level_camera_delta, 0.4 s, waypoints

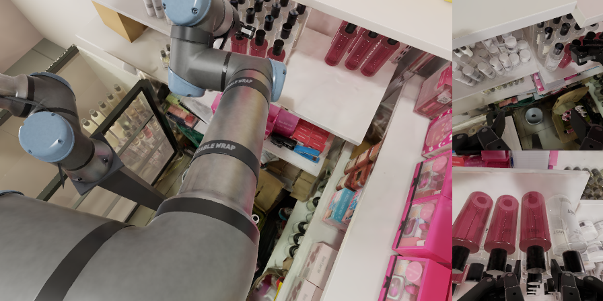R 34 484 553, 33 72 61, -88 0 47, 44. L -211 343 537, 35 89 29, 65 -1 -76, 88. Camera 645, 0 93 37, 100 0 0

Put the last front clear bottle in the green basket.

R484463473500500500499
